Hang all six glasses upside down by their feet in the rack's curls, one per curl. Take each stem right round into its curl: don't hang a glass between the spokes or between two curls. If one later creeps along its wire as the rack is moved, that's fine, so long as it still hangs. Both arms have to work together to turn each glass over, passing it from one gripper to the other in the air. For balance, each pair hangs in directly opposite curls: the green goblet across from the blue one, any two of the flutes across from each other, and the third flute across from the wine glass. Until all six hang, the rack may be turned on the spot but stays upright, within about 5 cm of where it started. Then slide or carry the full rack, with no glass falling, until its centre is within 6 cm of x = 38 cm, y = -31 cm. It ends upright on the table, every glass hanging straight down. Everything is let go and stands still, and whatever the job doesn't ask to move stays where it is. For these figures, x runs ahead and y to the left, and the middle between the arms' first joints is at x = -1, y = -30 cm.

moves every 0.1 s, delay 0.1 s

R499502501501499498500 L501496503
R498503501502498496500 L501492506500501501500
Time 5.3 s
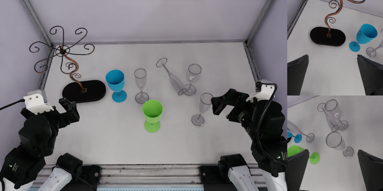C559 R568671343487535593593538499090 L424670340488525596597481517090

R495508503506494491500 L503480514501502504500
R494508505511491485500 L505467522502503506500
R493509508518488480491 L511445533505506507500
R492505511523487478491 L513429540508508508500
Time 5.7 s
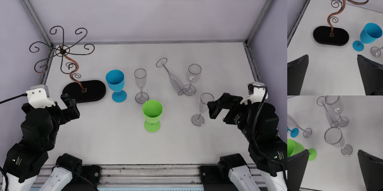C559 R566677343483536592595531506089 L424669344486529595597487519090

R493500512525488479490 L512424542509507509500
R494494512525489482500 L511426541510508509500
R497488511522492487500 L510436533509507508500
R498485509518494490500 L507444526509506507500
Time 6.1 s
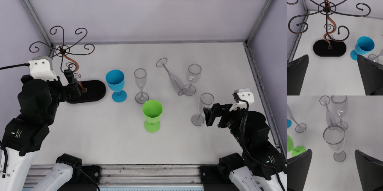C559 R564684345475526593597511522079 L427652357489526596599496513090

R498483506513495494500 L505455517508505505500
R497483503510496497500 L503463511508504503500
R498486502508497498500 L500472505507503501500
R497488501507498499500 L499477502507502500500
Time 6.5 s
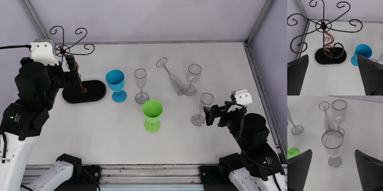C559 R564683347474520594597503526079 L429643362491524597600501509090

R498488501506498500500 L499480501507501499500
R498490501505499500500 L500480501507501499500
R499493501503499500500 L500480501507501499500
R500496500 L500481501507501499500
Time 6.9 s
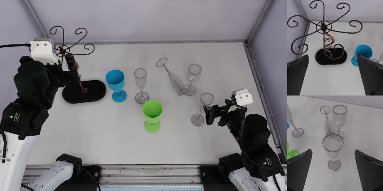C559 R563680348473516595596501528079 L429643363492524597600502508090

L500482500506501499500
L500487500504500499500
L500492500
L500498500
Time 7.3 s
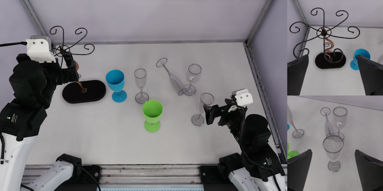C559 R563680348472515595596501528079 L429638363493518598600501507090

L500502500
L500503501
L500503501
L500503501
L500503500
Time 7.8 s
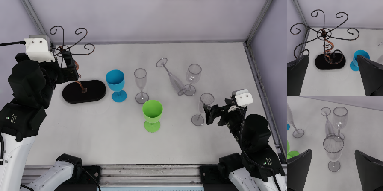C559 R563680348472515595596501528079 L429637363493518598600501507090

L499502499
L499502499
L499502499
L499502499
L500502499
L499502499
L499502499
L500502499
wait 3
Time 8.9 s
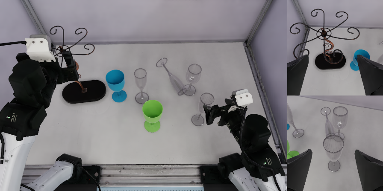C559 R563680348472515595596501528079 L429638363492518598600501507090

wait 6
R499505501499500500500
R499510503497500499500
R498522506492500498500
R497535509488500496500
R495544513483500494500
R494552516479500493500
R494549518478500493500
R494544518479500493500
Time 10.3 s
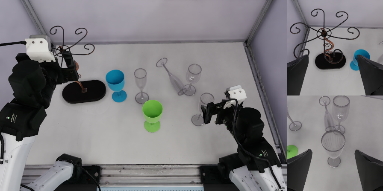C559 R562687351473529592596501528079 L429638363492518598600501507090

R494534517481500494500
R495524517484500495500
R495513517488500496500
R496508516490500497500
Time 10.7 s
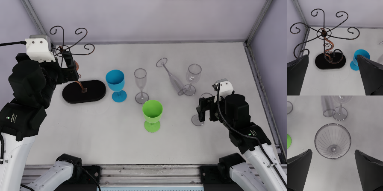C559 R560699355475550583596500528079 L429638363492518598600501507090

R496507513493500498500
R497506510495500498500
R498504506497500499500
R499501504
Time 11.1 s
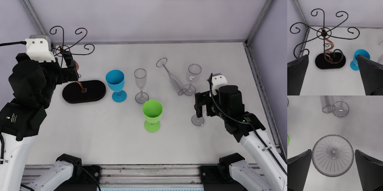C559 R559702359477559577596500529079 L429638363492519598600501507090

R500498503
R500498502
hold
hold
